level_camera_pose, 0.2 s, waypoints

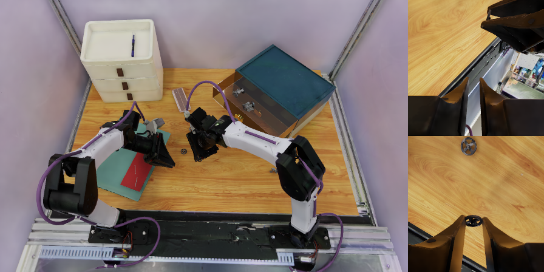R -27 875 426, -37 90 22, 84 23 50, 24. L -124 843 387, 82 57 0, 57 -82 -6, 12. Camera 957, -1 86 51, 100 1 0
R493719356463590522584523550024 L469711347582557500557418494012

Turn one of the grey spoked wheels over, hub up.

R495723355484598510593511534018 L460714345565576499576435494011
